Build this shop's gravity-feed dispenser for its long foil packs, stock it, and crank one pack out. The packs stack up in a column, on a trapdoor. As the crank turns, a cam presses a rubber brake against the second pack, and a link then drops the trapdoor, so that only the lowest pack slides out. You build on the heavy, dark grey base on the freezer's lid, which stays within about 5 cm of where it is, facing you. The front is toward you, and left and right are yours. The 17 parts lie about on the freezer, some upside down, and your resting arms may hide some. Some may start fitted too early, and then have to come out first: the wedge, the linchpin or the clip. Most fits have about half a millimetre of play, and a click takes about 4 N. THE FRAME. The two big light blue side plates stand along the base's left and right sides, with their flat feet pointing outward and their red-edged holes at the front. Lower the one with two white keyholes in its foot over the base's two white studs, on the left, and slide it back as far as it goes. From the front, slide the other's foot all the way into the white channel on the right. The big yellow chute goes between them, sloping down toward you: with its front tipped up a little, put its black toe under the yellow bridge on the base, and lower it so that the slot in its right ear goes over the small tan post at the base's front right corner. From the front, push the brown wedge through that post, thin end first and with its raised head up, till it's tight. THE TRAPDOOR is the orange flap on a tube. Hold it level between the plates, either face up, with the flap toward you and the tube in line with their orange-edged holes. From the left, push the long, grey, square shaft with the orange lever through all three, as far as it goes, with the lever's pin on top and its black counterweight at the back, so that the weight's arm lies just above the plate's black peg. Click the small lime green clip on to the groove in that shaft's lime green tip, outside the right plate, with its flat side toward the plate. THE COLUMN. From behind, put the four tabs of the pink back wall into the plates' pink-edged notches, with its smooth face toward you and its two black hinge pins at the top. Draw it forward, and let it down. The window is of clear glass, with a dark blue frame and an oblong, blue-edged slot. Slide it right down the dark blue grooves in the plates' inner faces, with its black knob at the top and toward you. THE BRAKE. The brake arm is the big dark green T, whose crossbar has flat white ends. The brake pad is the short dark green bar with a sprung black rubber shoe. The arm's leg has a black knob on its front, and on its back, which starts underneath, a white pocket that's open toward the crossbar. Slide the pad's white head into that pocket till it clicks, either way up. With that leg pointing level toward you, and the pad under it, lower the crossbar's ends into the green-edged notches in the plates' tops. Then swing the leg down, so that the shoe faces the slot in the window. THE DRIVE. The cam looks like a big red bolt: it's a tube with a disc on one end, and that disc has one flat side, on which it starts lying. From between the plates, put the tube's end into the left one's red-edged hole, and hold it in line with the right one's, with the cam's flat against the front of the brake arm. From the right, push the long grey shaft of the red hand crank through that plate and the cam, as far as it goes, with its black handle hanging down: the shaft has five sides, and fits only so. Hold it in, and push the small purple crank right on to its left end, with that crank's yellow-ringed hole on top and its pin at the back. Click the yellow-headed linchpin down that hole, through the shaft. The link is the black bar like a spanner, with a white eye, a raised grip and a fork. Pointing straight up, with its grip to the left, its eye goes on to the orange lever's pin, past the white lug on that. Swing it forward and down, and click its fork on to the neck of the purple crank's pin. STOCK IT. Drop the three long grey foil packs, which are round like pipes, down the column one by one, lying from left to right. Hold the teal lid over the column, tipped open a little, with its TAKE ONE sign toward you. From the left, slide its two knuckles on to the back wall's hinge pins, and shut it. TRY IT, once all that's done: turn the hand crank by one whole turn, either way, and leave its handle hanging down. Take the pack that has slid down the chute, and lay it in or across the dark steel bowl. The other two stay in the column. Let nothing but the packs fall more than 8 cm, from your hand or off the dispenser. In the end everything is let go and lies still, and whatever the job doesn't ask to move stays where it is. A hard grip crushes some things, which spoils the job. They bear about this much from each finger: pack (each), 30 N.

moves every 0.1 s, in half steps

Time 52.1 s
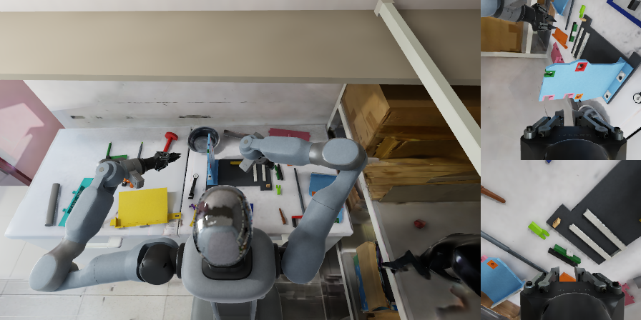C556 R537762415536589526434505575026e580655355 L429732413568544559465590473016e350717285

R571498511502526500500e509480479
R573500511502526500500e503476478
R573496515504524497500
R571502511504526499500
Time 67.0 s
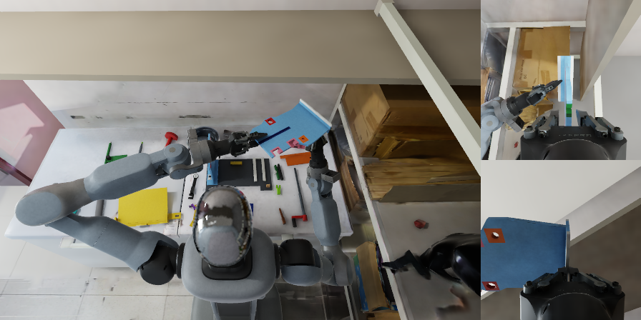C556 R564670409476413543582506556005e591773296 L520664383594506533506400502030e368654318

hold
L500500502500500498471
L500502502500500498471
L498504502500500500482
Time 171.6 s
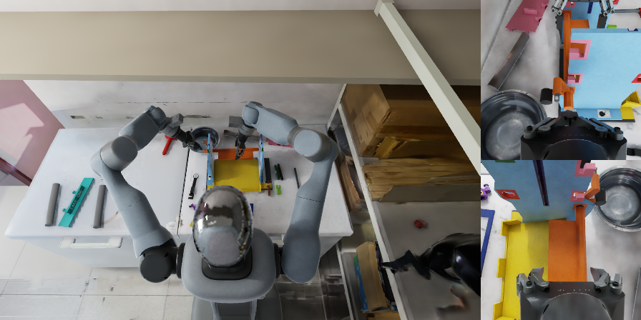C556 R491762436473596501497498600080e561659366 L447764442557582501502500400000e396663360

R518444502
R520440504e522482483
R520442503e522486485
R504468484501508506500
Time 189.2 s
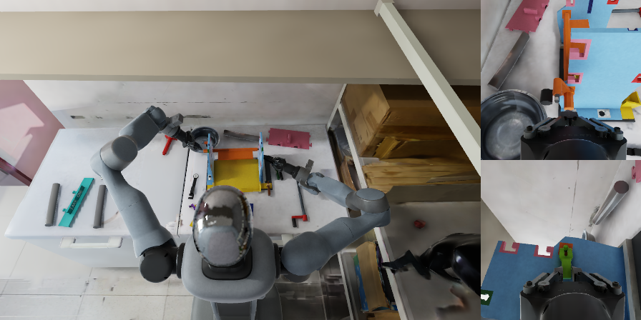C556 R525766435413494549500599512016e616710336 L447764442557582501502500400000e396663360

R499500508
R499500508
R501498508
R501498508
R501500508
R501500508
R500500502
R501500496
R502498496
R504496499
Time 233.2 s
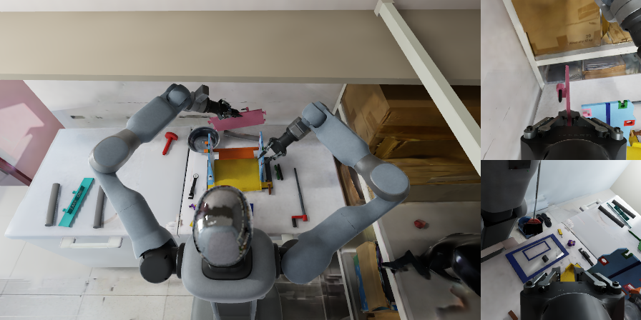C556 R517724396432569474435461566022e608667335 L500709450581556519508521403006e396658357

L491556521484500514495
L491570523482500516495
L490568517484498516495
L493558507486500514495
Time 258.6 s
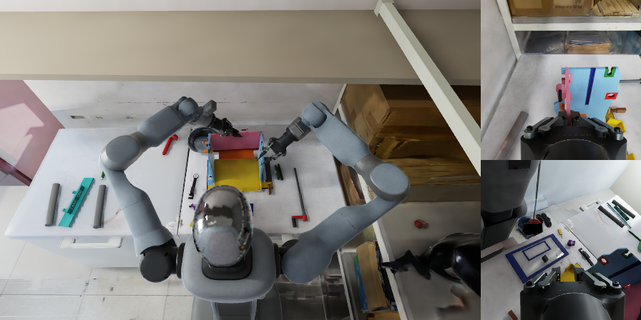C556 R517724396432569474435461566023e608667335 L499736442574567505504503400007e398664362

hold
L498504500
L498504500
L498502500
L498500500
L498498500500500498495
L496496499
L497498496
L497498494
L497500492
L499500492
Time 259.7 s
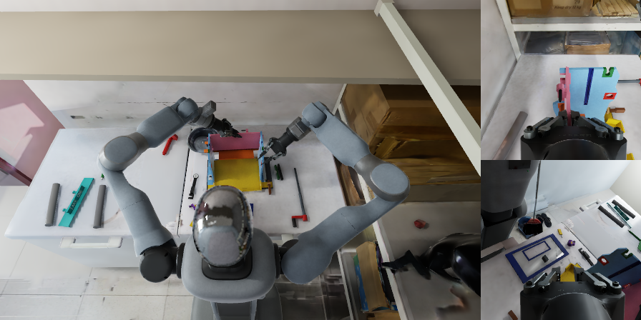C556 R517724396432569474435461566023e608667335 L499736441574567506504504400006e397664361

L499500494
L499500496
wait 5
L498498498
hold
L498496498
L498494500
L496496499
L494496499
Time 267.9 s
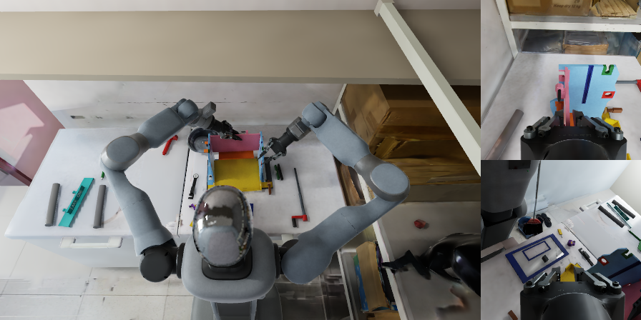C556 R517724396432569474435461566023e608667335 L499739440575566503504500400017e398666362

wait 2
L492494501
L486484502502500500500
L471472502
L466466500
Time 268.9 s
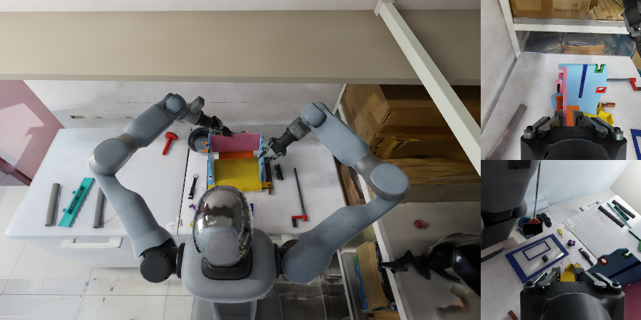C556 R517724396432569474435461566023e608667335 L487729439575567503504500400017e391662356

L461454473504504501530
L456458466502502500530
L454458466502502498520
L450470463502502500506
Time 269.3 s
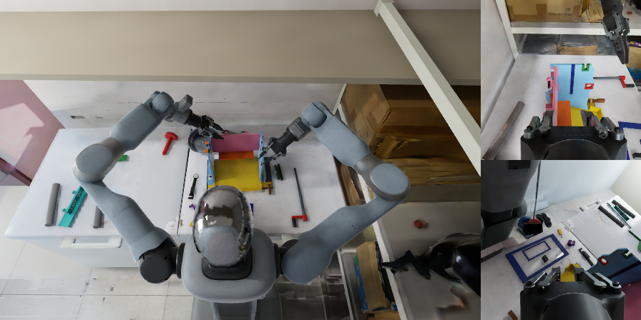C556 R517724396432569474435461566023e608667335 L477722432575567502502501400046e383660348

L448478461
L448482461502502500500e455508458
L449490459e455514458
L451496458
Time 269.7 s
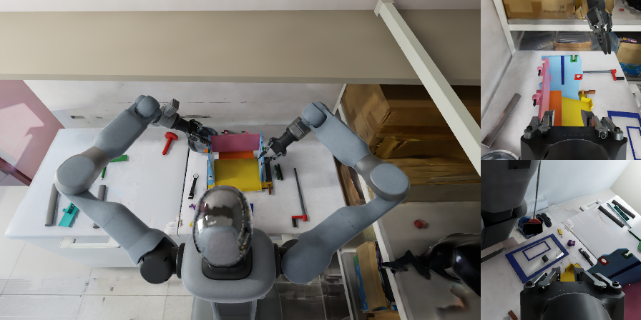C556 R517724396432569474435461566023e608667335 L465721424574567502502501400046e374662339

L453498458502504500500
L455510456
L457518456
L459524455500502502500
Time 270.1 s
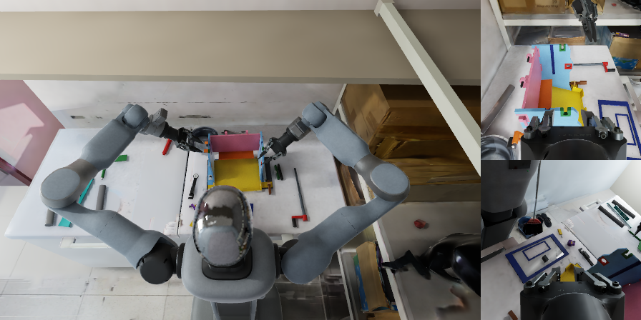C556 R517724396432569474435461566023e608667335 L454725415574568501501501400046e366665330

L474532454
L483540456500504500500
L485546456
L495546459500504502500
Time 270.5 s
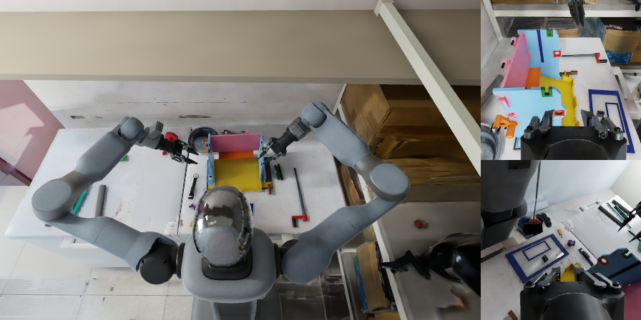C556 R517724396432569474435461566023e608667335 L450733407573568500499500400046e361670324

L505548458
L509550459500504500500
L515552460
L521554462500504500500
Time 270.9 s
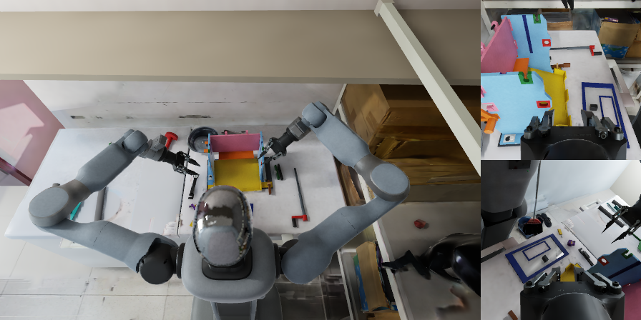C556 R517724396432569474435461566023e608667335 L451746398572569498497500400046e358675320

L523554461500506502500
L527552465
L531552466
L531552466498504500500
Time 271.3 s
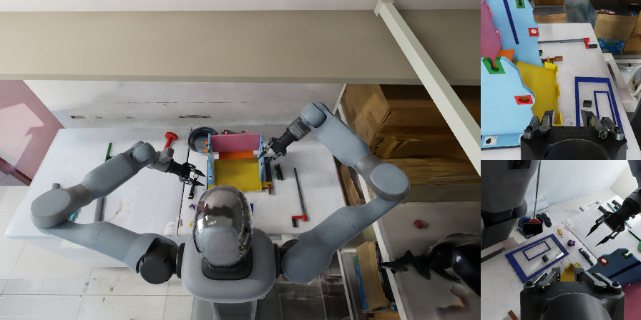C556 R517724396432569474435461566023e608667335 L456758391572570496496499400046e357678320

L533552466
L534554468502504502500e500518514
L537552466e500518516
L538546467
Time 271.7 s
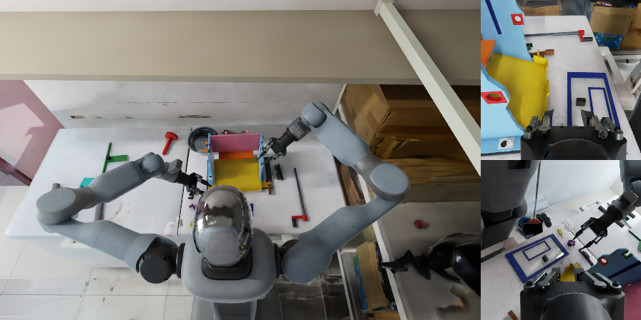C556 R517724396432569474435461566023e608667335 L463770384571571496494499400046e357681323

L537548466
L534544468500504500500
L523528479
L518522484
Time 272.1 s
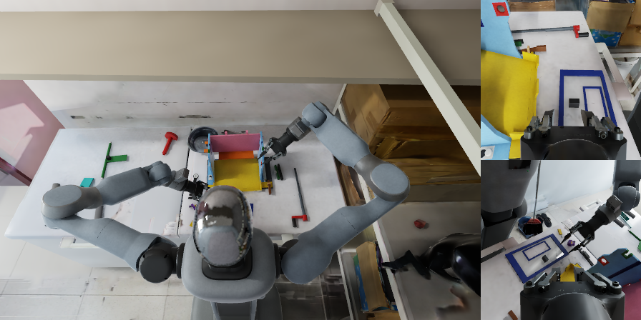C556 R517724396432569474435461566023e608667335 L468778379571571495493499400046e358682326

L518522486
L518522482
L516516488502502500500
L511512491
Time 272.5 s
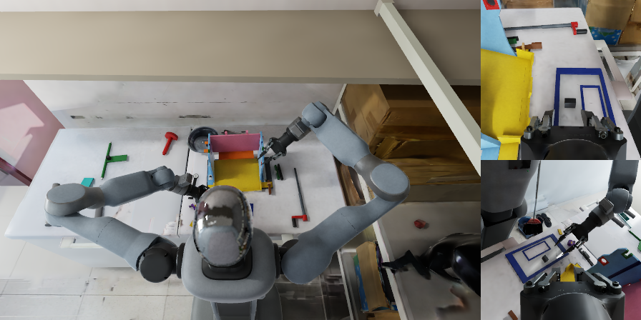C556 R517724396432569474435461566023e608667335 L471782376570571495493500400046e359683328

L511510493
L509508495
L509506495
L509506495
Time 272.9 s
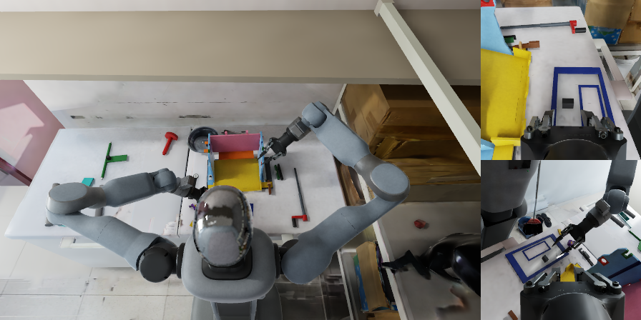C556 R517724396432569474435461566023e608667335 L472784374570571495493500400046e359683329

L509508495
L506506497
L504500501
L504498502
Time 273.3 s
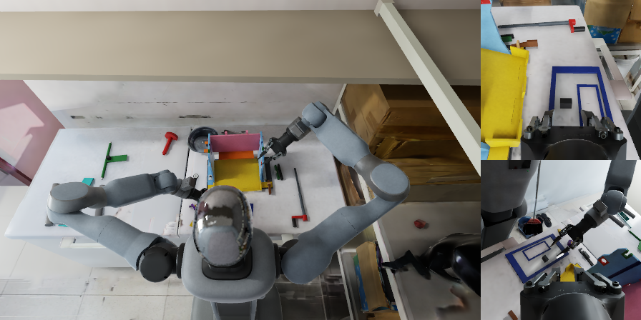C556 R517724396432569474435461566023e608667335 L473785373570571494493500400046e360683331

L504498502
L504498502
L501496504
L501496504
hold
L524518503
L544536504502502502500
L531530496
L522522499
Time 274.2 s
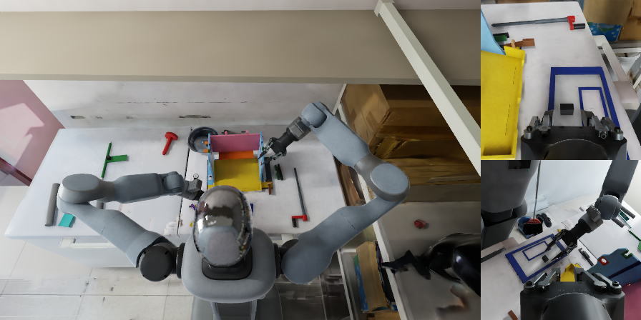C556 R517724396432569474435461566023e608667335 L479791374570572494491500400046e364683339

L526526501
L517518496
L508510499
L508508503
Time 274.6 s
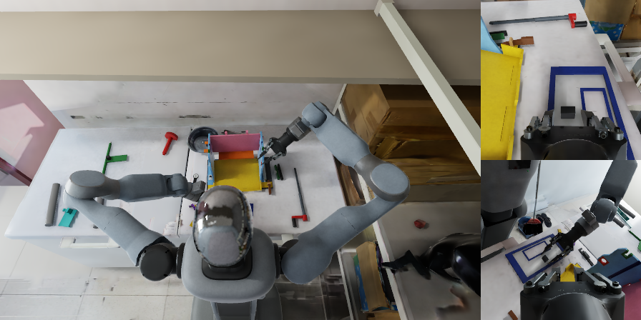C556 R517724396432569474435461566023e608667335 L483794373570572494491500400046e367684343

L506506501
hold
L500500502500498500460
L500500502500498500460
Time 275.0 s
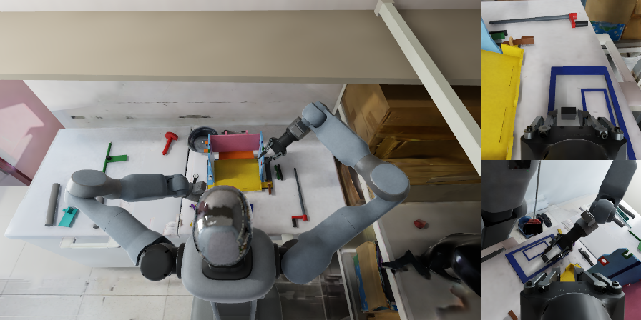C556 R517724396432569474435461566023e608667335 L483794374570572495492500400030e367685344

L500500500498500500466
L500500500498500500476
L500500500500500500476
L500500500500500500476
L500496500
L500492500
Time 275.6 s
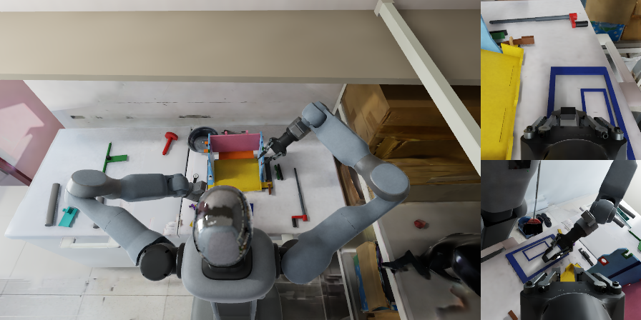C556 R517724396432569474435461566023e608667335 L483794374570572494492500400025e367685343

L500480500
L502468500
L502462500
L502462500
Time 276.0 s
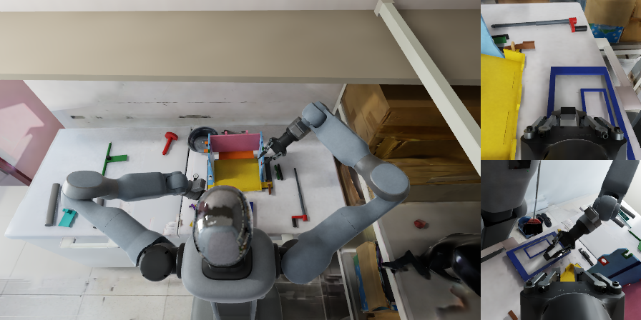C556 R517724396432569474435461566023e608667335 L483789373569572494492499400025e366683341

L502476500
L504490501
L502496500
Le495508495
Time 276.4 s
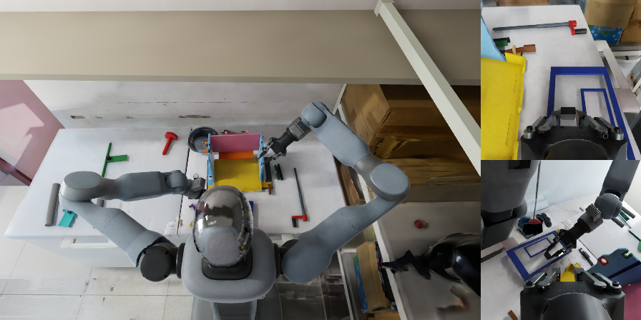C556 R517724396432569474435461566023e608667335 L483787374569572494492500400025e365682340

Le495508495
hold
hold
hold
L499478510510502501490
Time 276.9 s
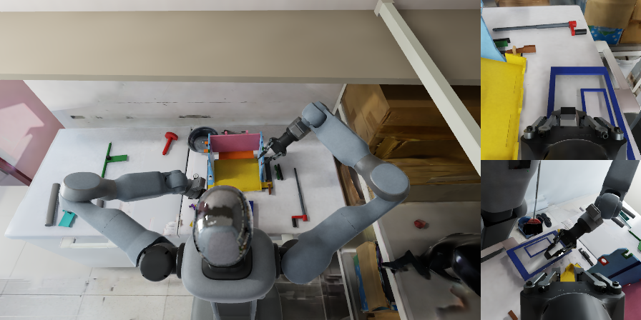C556 R517724396432569474435461566023e608667335 L483787374569572495491501400025e364682339

L496456520518502502490
L494424530530502502490
L494408533536504503490
L496400532538504503490
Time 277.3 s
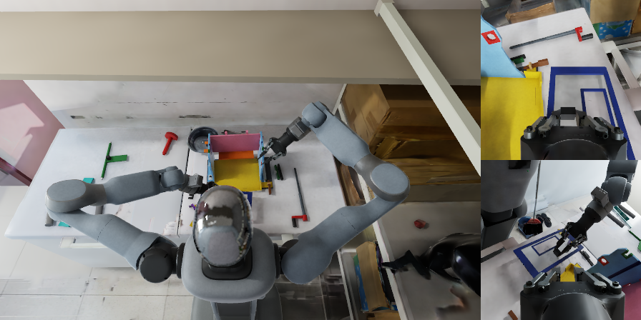C556 R517724396432569474435461566023e608667335 L481772380568573509489522403025e360679329

L496400532538504505490
L498400530538502505490
L498400530540502503490e478510449
L496402530540500503490e480516453
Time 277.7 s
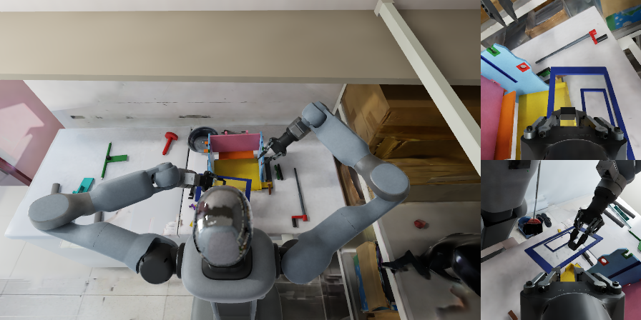C556 R517724396432569474435461566023e608667335 L480754386566571526487544411025e356678319

L496404532538498505490
L497406540538498505490
L498406548540498503490
L497408554540496503490
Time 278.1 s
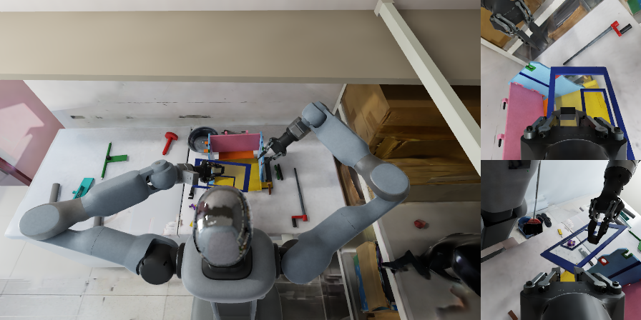C556 R517724396432569474435461566023e608667335 L479733396563562547486569429025e355678313

L499410558538494503490
L503412559538496501490
L507412557538496501490
L516412550538496499490
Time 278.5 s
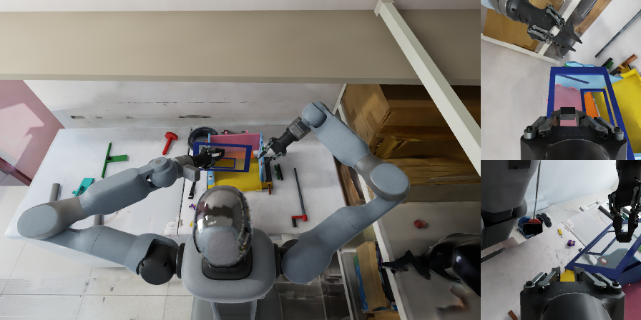C556 R517724396432569474435461566023e608667335 L481715407561547564488585449025e356675314

L524412545539498497490
L531428542539502495490
L535440545537502495490
L534468549535502492490
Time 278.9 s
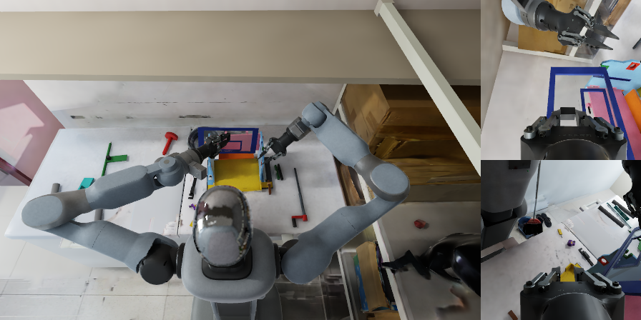C556 R517724396432569474435461566023e608667335 L488700416563524574491597476025e359671320

L532486550533502492490
L516508532517502496490
L511510528515502496490
L512506530519500492490
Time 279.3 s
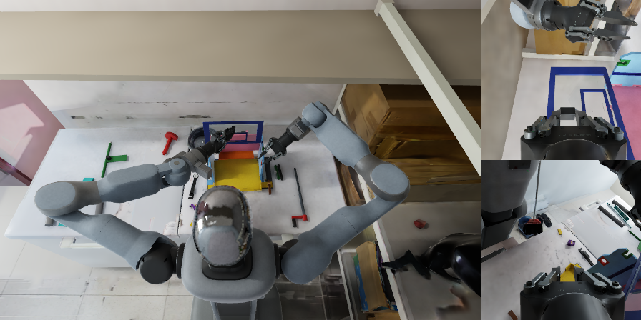C556 R517724396432569474435461566023e608667335 L492699423566508575496600493025e363671328

L509516525513500496490
L506512519510500497490
L503504521510500497490
L502506512
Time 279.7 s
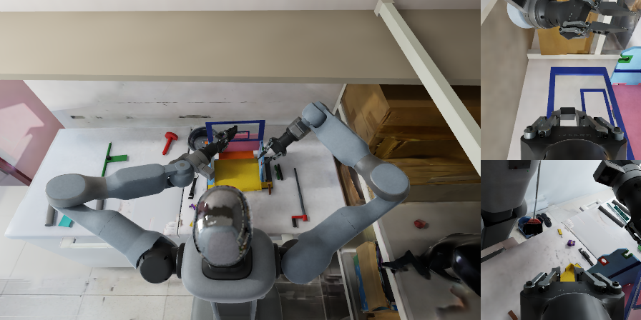C556 R517724396432569474435461566023e608667335 L494702426566502575498600499025e365672334

L499506508
L499508504
L498512504
L498510504
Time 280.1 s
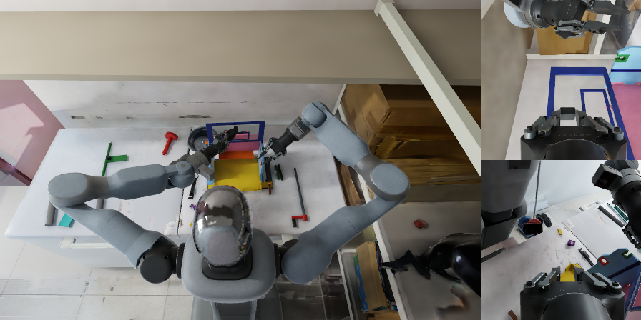C556 R517724396432569474435461566023e608667335 L494704426566502575498600499025e366673335

L498510504
L498508504
L498504504
L499498504
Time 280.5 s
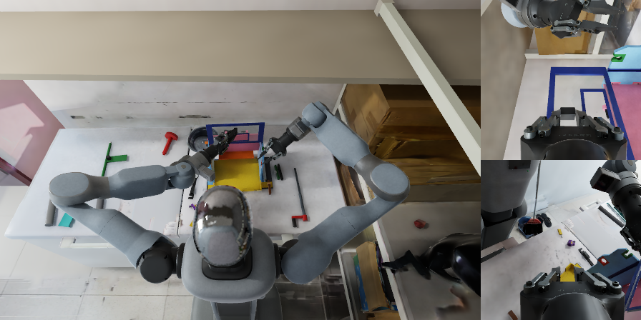C556 R517724396432569474435461566023e608667335 L494706426566502575498600499025e366673336

L499496504
L499496504
L498496504
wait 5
L500504500
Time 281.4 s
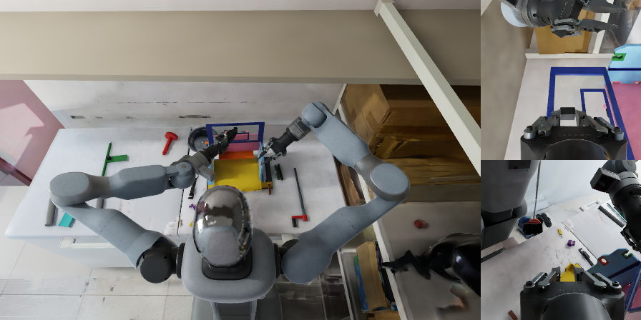C556 R517724396432569474435461566023e608667335 L494706427566501575498600500025e366673336

L498510500
L498514500
L498516502
L500516502
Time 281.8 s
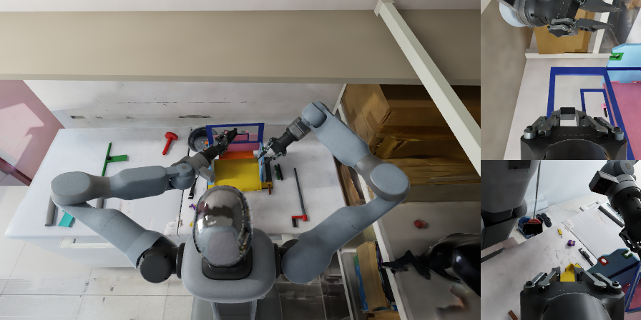C556 R517724396432569474435461566023e608667335 L494707427566501575498600500025e366674337

L500516500
L500516498
L500516500
L500512498
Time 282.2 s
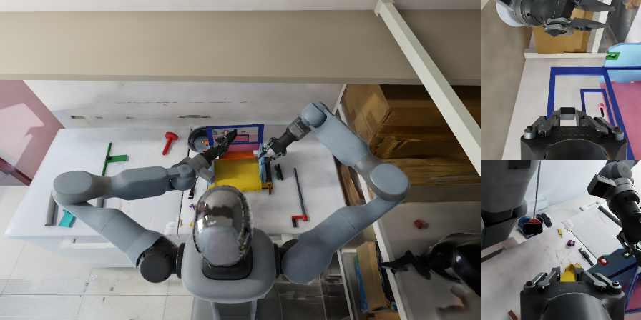C556 R517724396432569474435461566023e608667335 L493709427566501575498600501025e366675338

L500508498
L500506498
L500506498
L500506498
L500504500
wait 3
L500508500
L502512500
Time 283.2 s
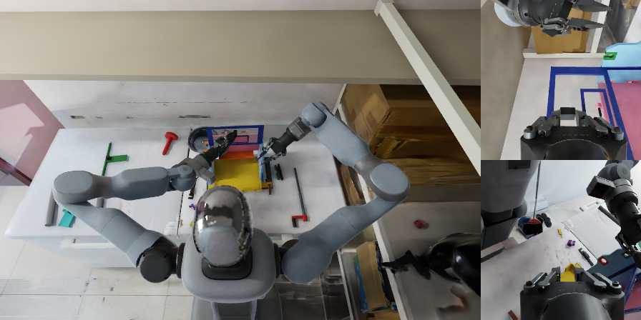C556 R517724396432569474435461566023e608667335 L493711427566501575498600500025e366675338

L502510500
L500508500
L500508500
L500510500
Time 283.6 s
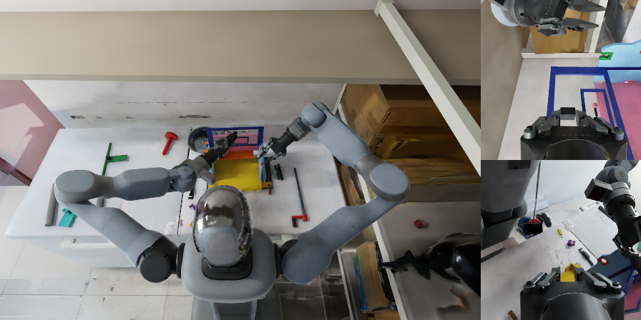C556 R517724396432569474435461566023e608667335 L493713427566501575498600500025e367676339

L502512500
L502512500
L500512500
L500512500
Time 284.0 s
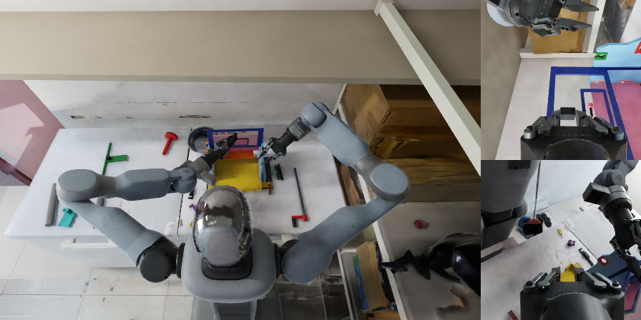C556 R517724396432569474435461566023e608667335 L493716427566501575498600500025e367677340

L500512500
L502512500
L502510500
L500510500
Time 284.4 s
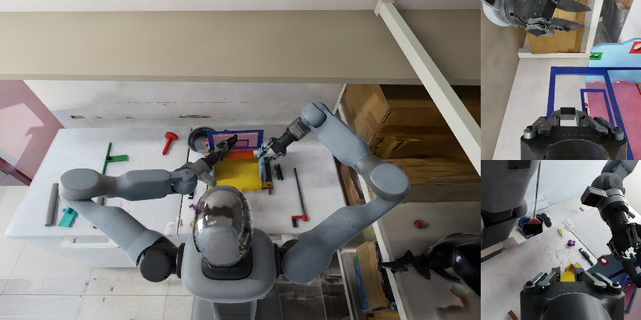C556 R517724396432569474435461566023e608667335 L493718427566502575498600500025e368677341

L500510500e507494507
L502512500e509492509
L502510500
L500510500
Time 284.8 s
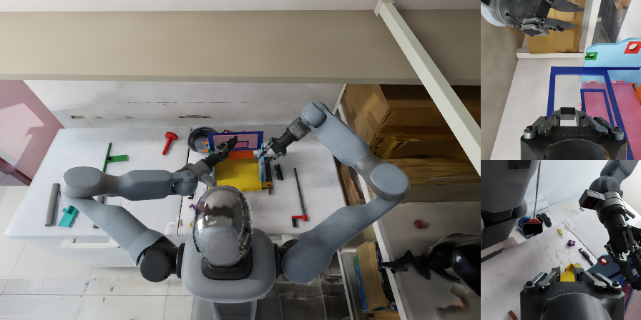C556 R517724396432569474435461566023e608667335 L494721427566502575498600500025e369677343

L500510500
L500512500
L500510500
L502512500
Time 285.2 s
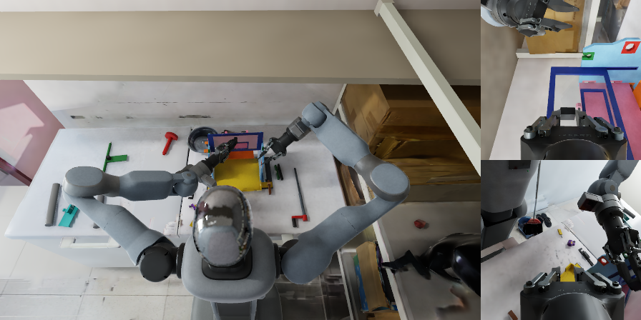C556 R517724396432569474435461566023e608667335 L494722427566501575498600501025e369678343

L502516500
L500520500
L498524500
L498528500
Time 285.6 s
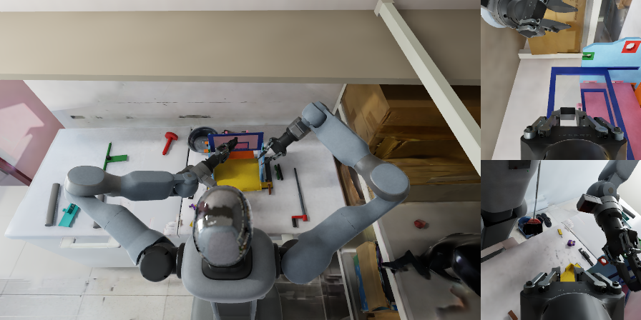C556 R517724396432569474435461566023e608667335 L494724427566500575499600502026e370679345

L498532500
L500520500
L502510500e509496509
L502510500e511494509
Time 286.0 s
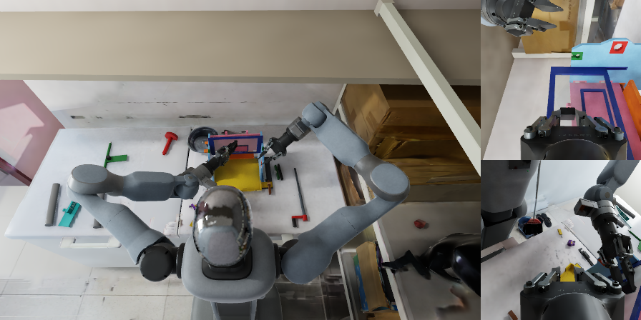C556 R517724396432569474435461566023e608667335 L493729427566502575498600500025e371680346

L500510500
L500510500
L500512500
L500514500
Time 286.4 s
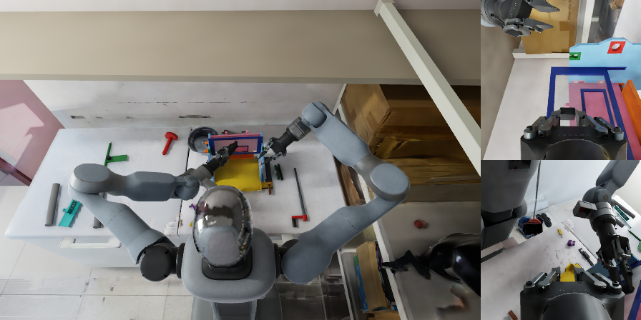C556 R517724396432569474435461566023e608667335 L494730427566500575498600501025e371680347

L500518500
L500518500
L502512500
L502512500
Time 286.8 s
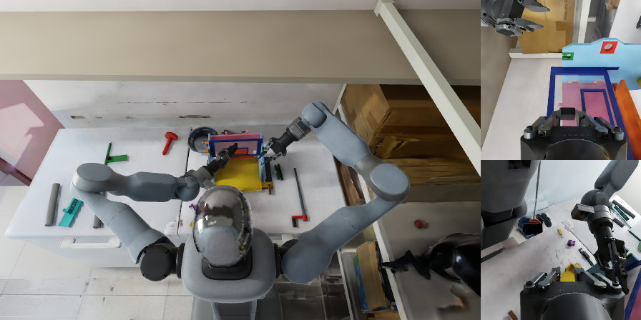C556 R517724396432569474435461566023e608667335 L493734427566502575498600500025e372681349

L500512500
L500510500
L502510500
L502510500e511498509
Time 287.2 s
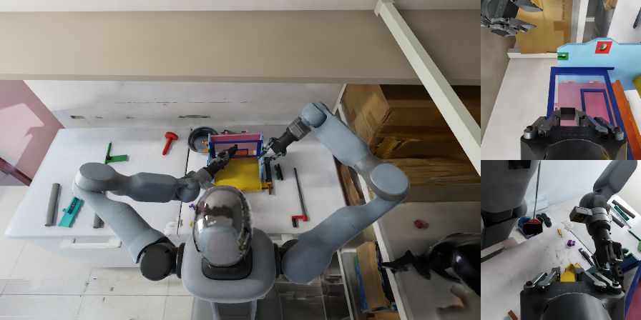C556 R517724396432569474435461566023e608667335 L493736427566502575498600500025e373682350

L500510500e511496509
L500510500
L500510500
L500512500
